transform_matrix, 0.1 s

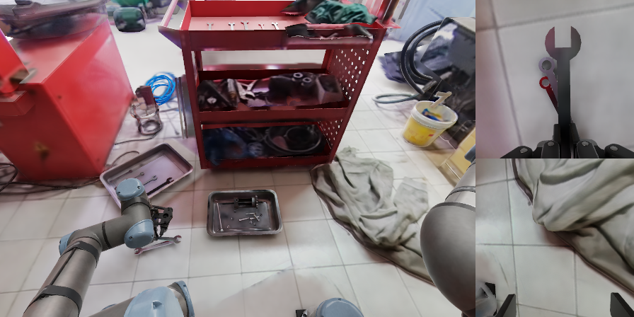R 223 -717 271, 0 38 -93, 0 -93 -38, 88. L 314 284 80, -1 0 -100, -99 11 1, 12. Camera -106 -15 959, 69 -3 -73, -3 -100 1
right matrix: 1.000 -0.004 0.002 0.223 -0.004 -0.925 0.379 -0.717 0.001 -0.379 -0.925 0.271; gripper: 0.088
left matrix: -0.106 -0.994 -0.009 0.314 -0.994 0.106 0.003 0.284 -0.002 0.009 -1.000 0.080; gripper: 0.012

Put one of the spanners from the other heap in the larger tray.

right matrix: 1.000 -0.005 0.001 0.223 -0.005 -0.925 0.380 -0.717 -0.001 -0.380 -0.925 0.271
left matrix: -0.051 -0.999 -0.003 0.330 -0.999 0.051 0.002 0.290 -0.002 0.003 -1.000 0.122; gripper: 0.000
